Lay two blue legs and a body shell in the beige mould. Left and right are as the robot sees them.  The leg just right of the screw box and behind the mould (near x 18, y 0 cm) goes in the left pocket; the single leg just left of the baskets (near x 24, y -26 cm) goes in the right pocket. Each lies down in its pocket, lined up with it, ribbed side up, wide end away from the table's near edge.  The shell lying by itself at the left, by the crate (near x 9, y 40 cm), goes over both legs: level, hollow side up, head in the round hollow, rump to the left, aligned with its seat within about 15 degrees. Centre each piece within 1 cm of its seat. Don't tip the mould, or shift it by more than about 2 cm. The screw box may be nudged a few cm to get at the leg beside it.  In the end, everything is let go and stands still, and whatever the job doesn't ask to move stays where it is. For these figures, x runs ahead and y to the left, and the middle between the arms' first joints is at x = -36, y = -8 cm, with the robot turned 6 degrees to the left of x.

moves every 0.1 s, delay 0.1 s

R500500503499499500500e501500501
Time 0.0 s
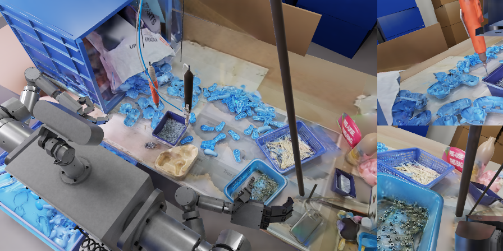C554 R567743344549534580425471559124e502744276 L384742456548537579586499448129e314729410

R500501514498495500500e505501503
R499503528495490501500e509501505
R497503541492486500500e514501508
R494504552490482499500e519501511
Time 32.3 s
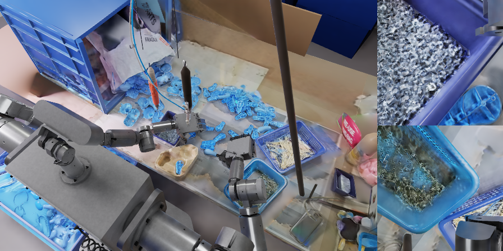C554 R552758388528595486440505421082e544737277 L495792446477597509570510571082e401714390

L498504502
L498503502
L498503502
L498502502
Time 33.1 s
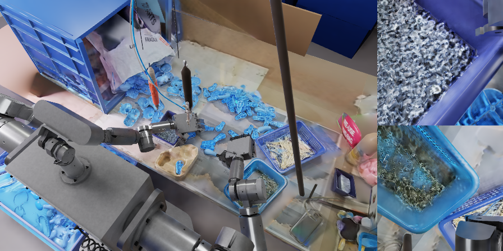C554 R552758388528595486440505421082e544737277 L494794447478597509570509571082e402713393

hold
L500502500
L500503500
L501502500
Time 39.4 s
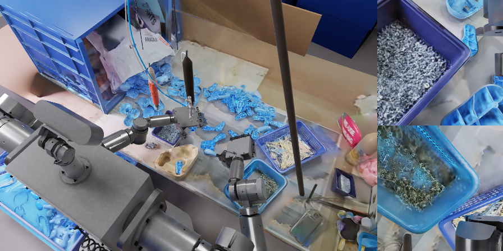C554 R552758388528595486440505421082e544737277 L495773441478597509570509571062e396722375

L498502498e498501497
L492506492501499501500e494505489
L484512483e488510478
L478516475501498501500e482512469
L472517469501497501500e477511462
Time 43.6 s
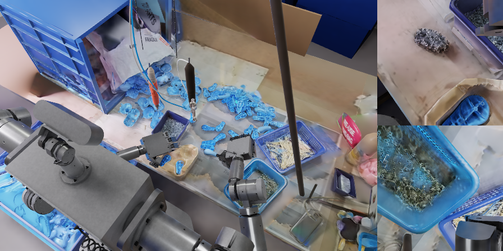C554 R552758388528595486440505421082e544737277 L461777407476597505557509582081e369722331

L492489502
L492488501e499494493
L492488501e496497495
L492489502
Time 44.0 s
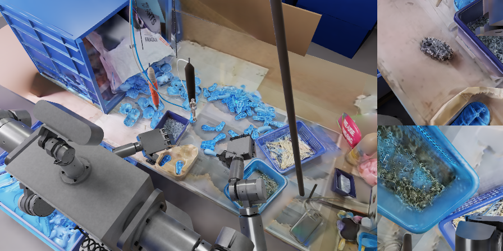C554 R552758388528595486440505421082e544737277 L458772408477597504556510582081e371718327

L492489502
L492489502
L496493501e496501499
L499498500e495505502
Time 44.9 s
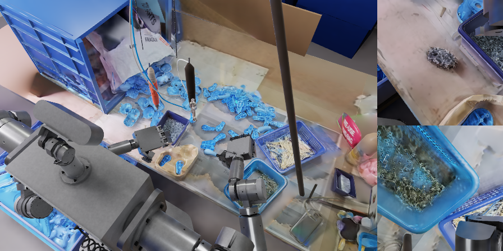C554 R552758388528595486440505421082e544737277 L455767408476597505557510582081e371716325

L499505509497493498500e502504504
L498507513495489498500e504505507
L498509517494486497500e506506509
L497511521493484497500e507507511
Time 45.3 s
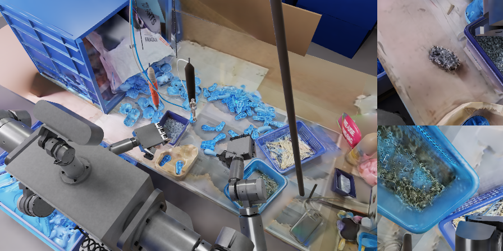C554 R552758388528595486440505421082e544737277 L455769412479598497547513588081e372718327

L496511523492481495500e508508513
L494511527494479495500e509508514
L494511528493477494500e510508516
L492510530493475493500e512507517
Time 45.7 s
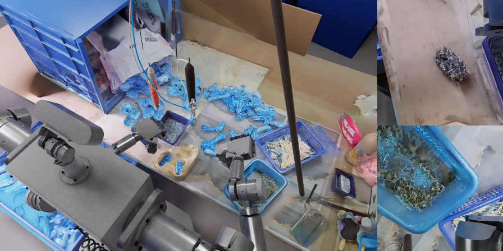C554 R552758388528595486440505421082e544737277 L453774422490598481521520596081e375721333

L491508530494474492500e512506518
L488506531496473492500e512506518
L487505532497473491500e512505519
L485503531498473490500e512505520
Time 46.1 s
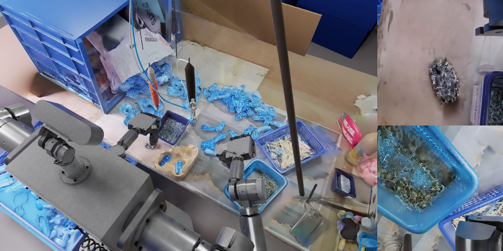C554 R552758388528595486440505421082e544737277 L448778435512595473486529595081e380723340

L483500529499473490500e512504520
L482497527501473491500e512502520
L481495526502474492500e512501519
L480494523503476492500e512500518
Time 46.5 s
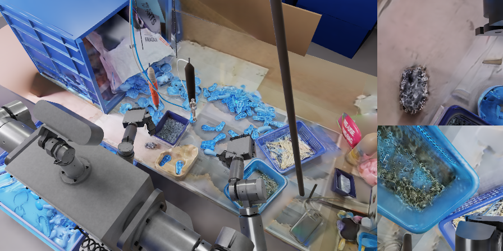C554 R552758388528595486440505421082e544737277 L441778446536592482455534583081e384725348

L481492520504478492500e510500516
L481491517505480494500e509499515
L482491515505482495500e509499514
L485491512505485496500e507499512
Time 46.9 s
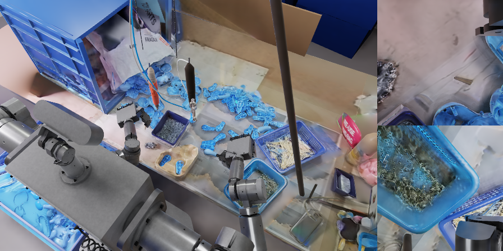C554 R552758388528595486440505421082e544737277 L433775454549587501435535567081e389724355

L488492508504488497500e505499509
L491494506503492498500e504499506
L494496504502495498500e502500503
L497499501e500500501
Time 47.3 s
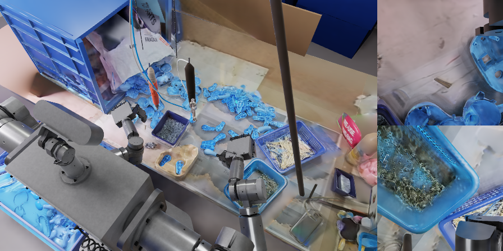C554 R552758388528595486440505421082e544737277 L429772457551585513427535558081e391724359

L499500500
hold
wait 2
L500505500
L501511500
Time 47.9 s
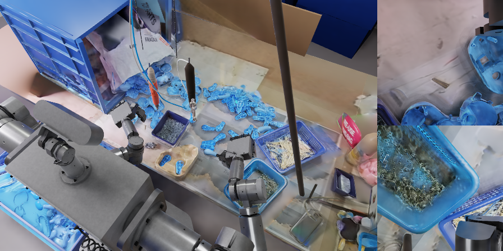C554 R552758388528595486440505421082e544737277 L428772457552584514426536557081e391724359

L500513500
L500512500
L500512500e494507510
L500512500e493508511
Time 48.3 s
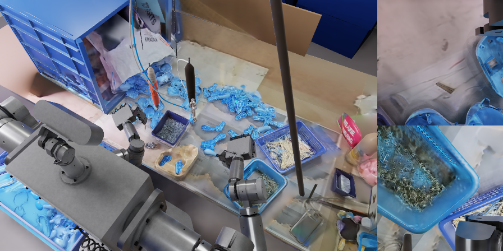C554 R552758388528595486440505421082e544737277 L428778457552584514426536557081e390725361

L500512500500501500500
L500513500
L500512500
L500511500
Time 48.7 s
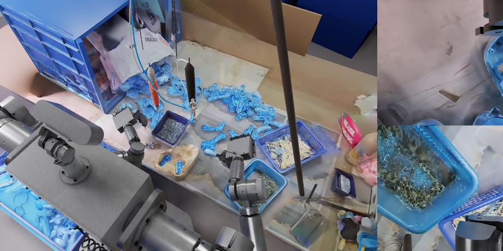C554 R552758388528595486440505421082e544737277 L428783457552584514427536558081e389727365

L500510500
L500509501
L497505496
L493501491
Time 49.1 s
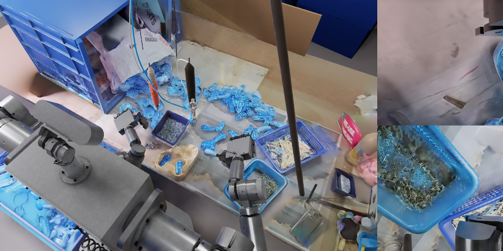C554 R552758388528595486440505421082e544737277 L428787457552584514427536558081e388727366

L492500489
L493500489
L493501489e489505494
L493501488e488506494
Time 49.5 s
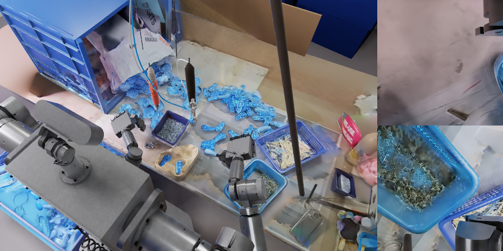C554 R552758388528595486440505421082e544737277 L425787453552584514426536558081e385729362

L492500489
L492500489
L493501489
L493501489
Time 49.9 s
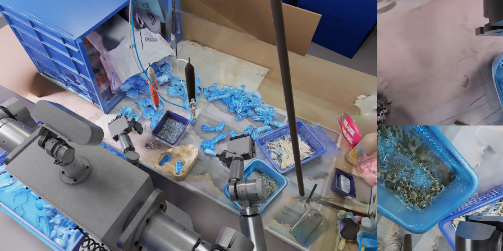C554 R552758388528595486440505421082e544737277 L422787448552584514426536558081e381730358

L492500489
L492500489
L497495494
L500489500
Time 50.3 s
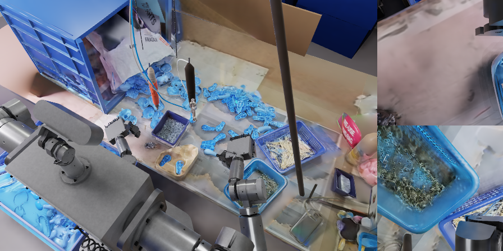C554 R552758388528595486440505421082e544737277 L419787443552584514426536557081e378731355

L501491502
L500493502500500502500
L498492504500500503500
L496494506500501505500
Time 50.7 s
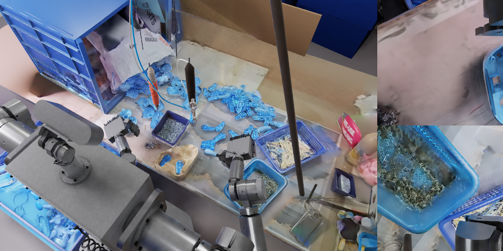C554 R552758388528595486440505421082e544737277 L419783444550586514426534557081e378730354

L493498507499501508500
L492500508499501509500
L492502508500501508500e499504511
L493502507500501507500e498504510
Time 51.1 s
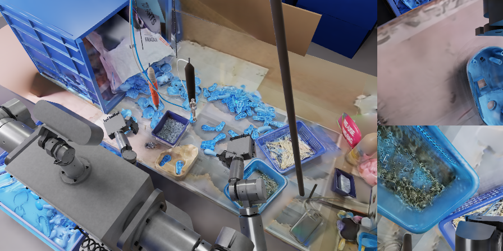C554 R552758388528595486440505421082e544737277 L416782447540591512423527558081e379730356

L494501506499501506500
L495501506499501506500
L495501506500501506500
L495501505500500505500
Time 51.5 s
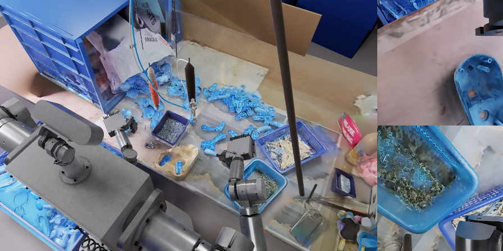C554 R552758388528595486440505421082e544737277 L414783449532594510422520559081e379732359

L495502504500500504500
L496501504500501504500
L496501503500501504500
L497501503500500504500
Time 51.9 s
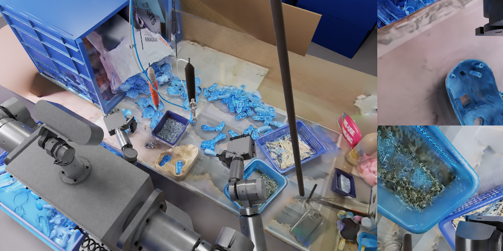C554 R552758388528595486440505421082e544737277 L412783451526596510421515560081e379732360

L497501503500500503500
L497500503500501503500
L498500502
L498500502500500502500
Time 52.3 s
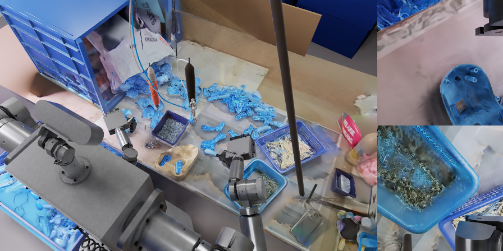C554 R552758388528595486440505421082e544737277 L411784452521597510421511560081e380732362

L498501502
L498501502499500502500
L498500502
L499500502500500502500
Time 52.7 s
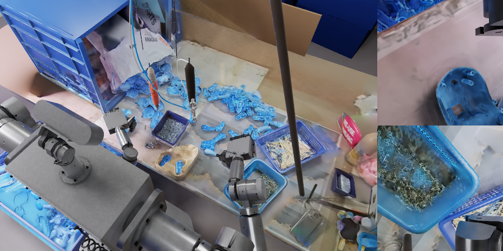C554 R552758388528595486440505421082e544737277 L410784453518598509421509560081e380732362

L499501501
L498500502500501502500
L498500502
L498500502500500502500
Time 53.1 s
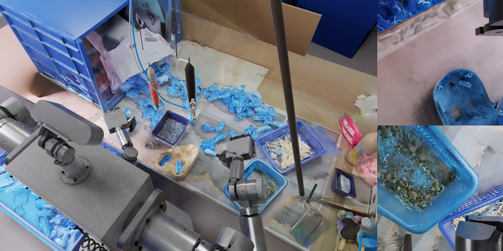C554 R552758388528595486440505421082e544737277 L409784453516598508421507560081e380732363

L499501502
L499501502500500502500
L498500501
hold
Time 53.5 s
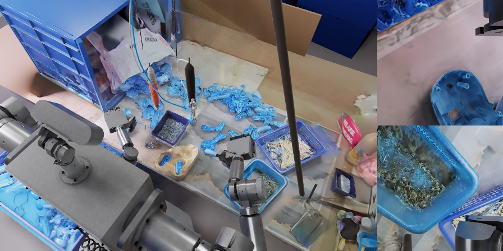C554 R552758388528595486440505421082e544737277 L409785454513599508421506561081e380732364

hold
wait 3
L499504500500496501500
L498508500500492501500
L499506500500493500500
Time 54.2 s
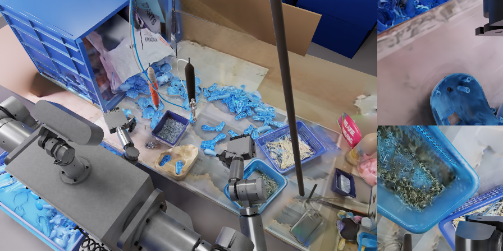C554 R552758388528595486440505421082e544737277 L408786454512599509418505557081e382731366

L499506500500495500500
L499507500500497500500
L499505500500498500500
L499505500
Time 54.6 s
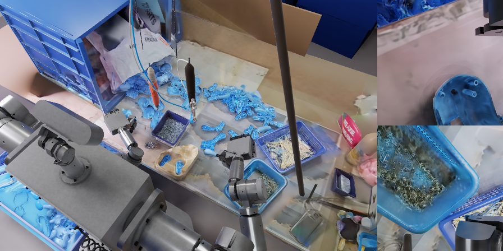C554 R552758388528595486440505421082e544737277 L407789454511599509415505552081e387729370

L500505500500499500500
L500504501
L500504501
L500504500
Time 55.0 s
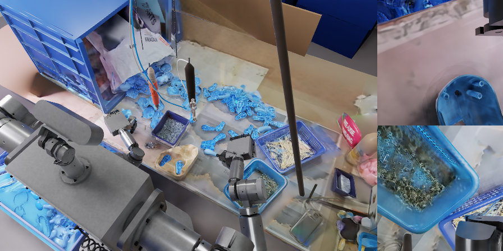C554 R552758388528595486440505421082e544737277 L407791454511599509414505551081e388728372

L500503500
L500503501
L500502500
L500502500
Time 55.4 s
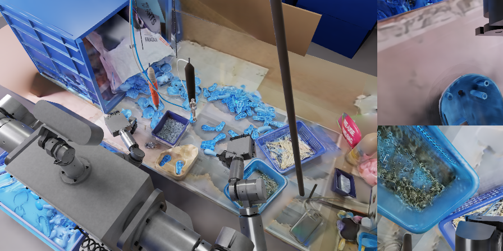C554 R552758388528595486440505421082e544737277 L407792454511599509414505551081e389728374

L500502500
L500502500
L500502500
L500502501
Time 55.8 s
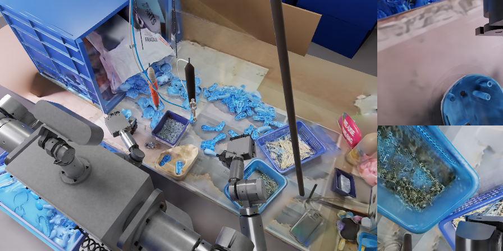C554 R552758388528595486440505421082e544737277 L407793454511599509414505551081e389728374

L500502501
L500502500
L500502500
L500502500
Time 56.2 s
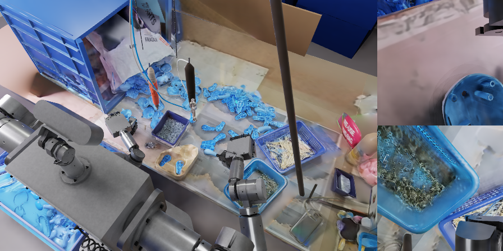C554 R552758388528595486440505421082e544737277 L407794454511599509414505551081e390727375

L500502500
L500502500
hold
hold
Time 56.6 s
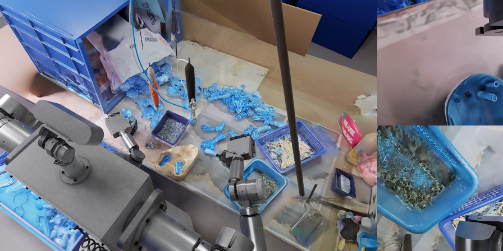C554 R552758388528595486440505421082e544737277 L407795454511599509414505551081e390727376

hold
hold
L500500500500500500465
L500500500500500500465
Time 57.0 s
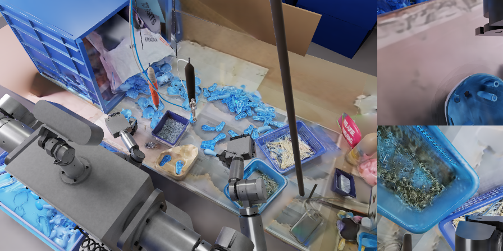C554 R552758388528595486440505421082e544737277 L407795454511599509414505551065e390727376

L499500500500500500506
hold
hold
hold
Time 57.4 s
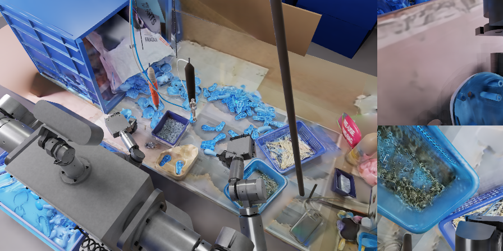C554 R552758388528595486440505421082e544737277 L407795454511599510414505551049e390727376

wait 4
L500494499
L501489498
L501488496500502500500
L500487495500504500500
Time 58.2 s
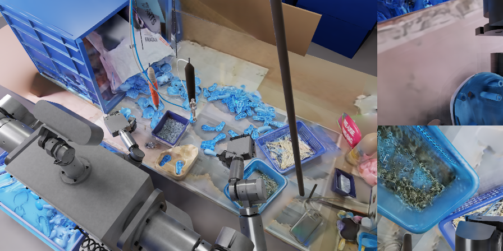C554 R552758388528595486440505421082e544737277 L406792454511599510414504551049e388728373

L499488494500506499500
L499488495500508499500
L498488494500508500500
L498488494500508500500
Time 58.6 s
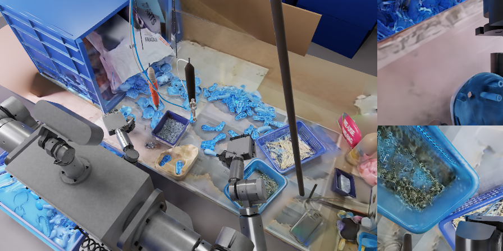C554 R552758388528595486440505421082e544737277 L406786452512599509419504559049e380732363

L498488494500509500500
L498489494500509500500
L498489494500508500500
L499488495500508499500
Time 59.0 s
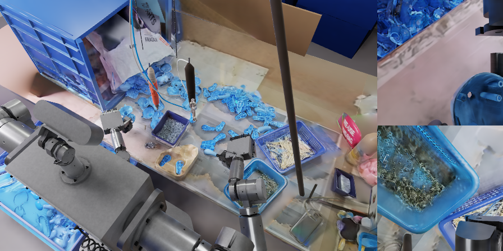C554 R552758388528595486440505421082e544737277 L405781449512599507427504568049e370735356

L499488495500508499500
L498488494500508500500
L498488494500508500500
L499488495500509500500
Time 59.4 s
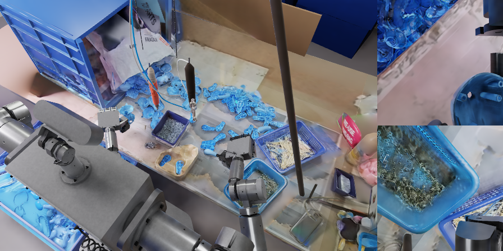C554 R552758388528595486440505421082e544737277 L405775447513599506435504576049e362736351

L499488495500509500500
L498488494500508500500
L499493497499505500500
hold
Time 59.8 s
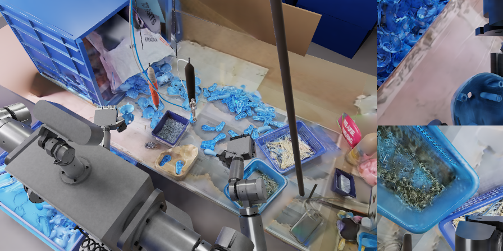C554 R552758388528595486440505421082e544737277 L404770445514599504445504583049e354736348

hold
hold
hold
L518501497500505499500e501501503
L564503487501520497500e502504512
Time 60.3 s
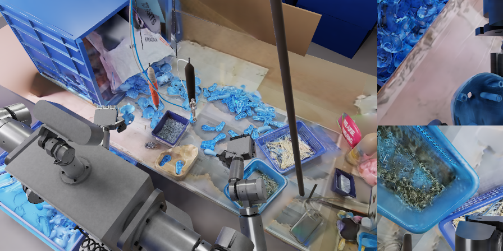C554 R552758388528595486440505421082e544737277 L405770445514599503447505584049e353737349

L610504467501538496500e504506522
L629507441501549498500e505507529
L617512422501550501500e506506531
L585516422502543503500e505504528
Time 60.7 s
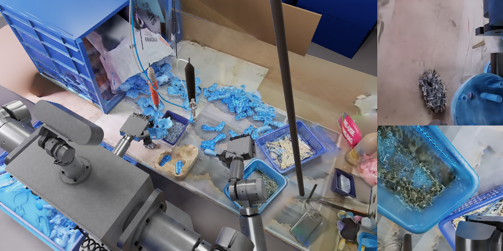C554 R552758388528595486440505421082e544737277 L450774427517598494500506600049e354739357

L546513446502527503500e503502519
L515506479501511502500e502501508
L503501497
hold
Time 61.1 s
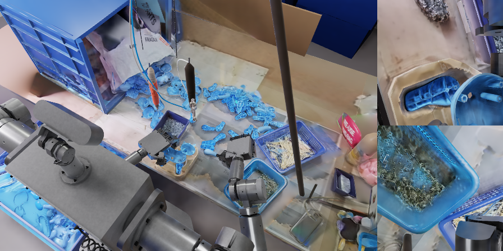C554 R552758388528595486440505421082e544737277 L468778408511599491534505594049e355740364

hold
hold
L501505500500497500500
L501510499500495500500
L501511499501495500500
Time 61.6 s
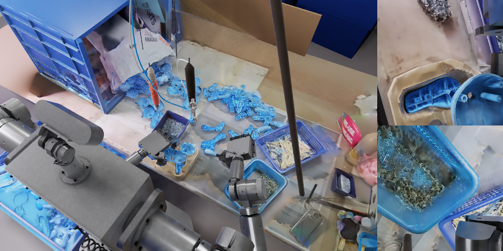C554 R552758388528595486440505421082e544737277 L468780409511599491531505595049e357739364

L501510500500496500500
L501507501
L501506500
L501507500
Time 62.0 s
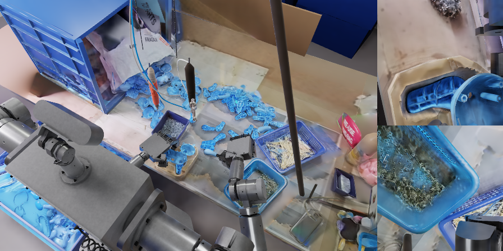C554 R552758388528595486440505421082e544737277 L468784409512599491527505596049e360739364

L500506500
L500503500501499500535
L500501500501499500535
L500500500500500500513
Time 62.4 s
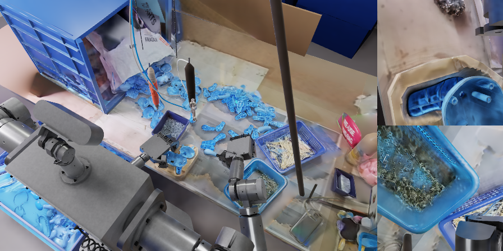C554 R552758388528595486440505421082e544737277 L468786409512599492526505596069e360739365

hold
hold
hold
hold
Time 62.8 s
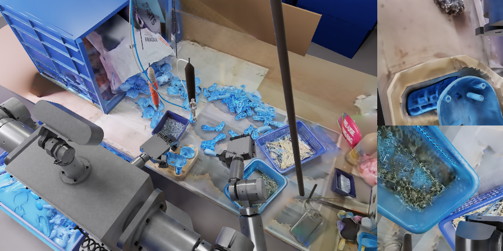C554 R552758388528595486440505421082e544737277 L468785409512599492526505596075e360739364

hold
L500494500
L500488500
L500491500
L500491500
L499488500
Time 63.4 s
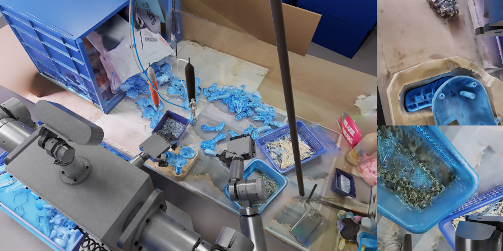C554 R552758388528595486440505421082e544737277 L468782409512599493526504596076e360739363

L499492500
L498492500
L497489500
L498492499
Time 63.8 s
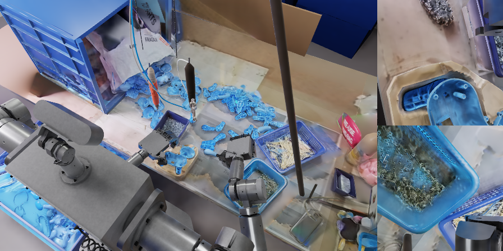C554 R552758388528595486440505421082e544737277 L468777409512599493526504596076e359738361

L497492500
L496489501
L497492500
L497492500
